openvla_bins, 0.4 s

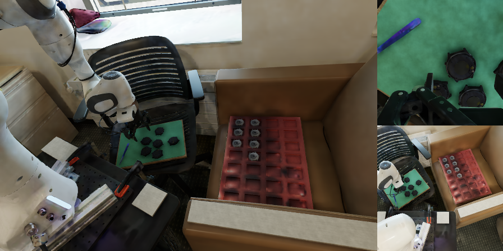R -223 46 1068, 19 69 70, 67 -61 42, 80. Camera 545, -19 -68 -71

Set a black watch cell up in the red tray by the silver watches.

131 140 141 128 129 128 216
